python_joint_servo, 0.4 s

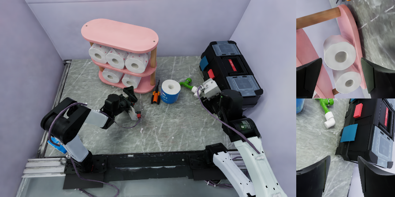R joints 10 33 42 -39 13 -35, 234 -320 223, 88 -7 -47, 25 -77 58, 55. L joints -32 98 27 48 9 100, 369 86 87, 70 -62 -36, -19 32 -93, 81. Camera -155 12 860, 53 -3 -85, -4 -100 1
right.servo_j([0.171, 0.584, 0.733, -0.674, 0.226, -0.610])
right.gripper.move(0.055)
left.servo_j([-0.553, 1.711, 0.464, 0.836, 0.166, 1.754])
left.gripper.move(0.081)

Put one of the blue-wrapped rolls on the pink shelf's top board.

right.servo_j([-0.162, 0.374, 0.741, -0.884, 0.225, -0.642])
left.servo_j([-0.753, 1.580, 0.776, 0.130, 0.050, 1.549])
left.gripper.move(0.075)
